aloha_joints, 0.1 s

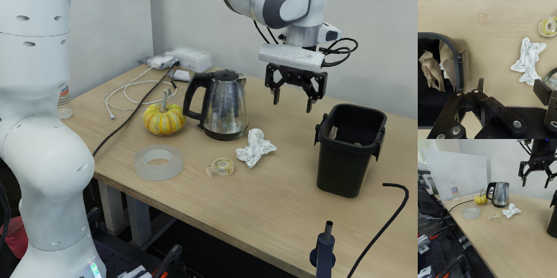R joints -16 10 -9 -113 4 124 -31, 544 -237 180, -1 1 -100, -7 100 1, 80. Camera -353 -562 695, 71 45 -55, 53 -85 -1
[-0.272, 0.174, -0.151, -1.968, 0.072, 2.159, -0.547, 0.91]

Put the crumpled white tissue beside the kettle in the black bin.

[-0.245, 0.149, -0.138, -2.065, 0.062, 2.241, -0.480, 0.91]
